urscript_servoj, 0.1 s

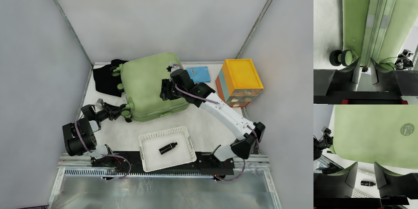R joints 43 86 90 -44 4 26, 286 -17 278, 59 49 -64, 40 -87 -30, 44. L joints 25 85 20 31 69 -63, 284 248 113, 67 -72 -19, 21 -7 98, 28. Camera -161 2 956, 49 3 -87, 1 -100 -3
servoj([0.7584, 1.4964, 1.5729, -0.7689, 0.0677, 0.4574]) # right
rq_move(121) # right
servoj([0.4393, 1.4871, 0.3467, 0.5401, 1.2056, -1.0962]) # left
rq_move(172) # left

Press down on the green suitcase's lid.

servoj([0.6909, 1.5871, 1.7189, -0.8841, -0.0029, 0.2558]) # right
rq_move(104) # right
servoj([0.4209, 1.4050, 0.2870, 0.5739, 1.3247, -1.0501]) # left
rq_move(159) # left
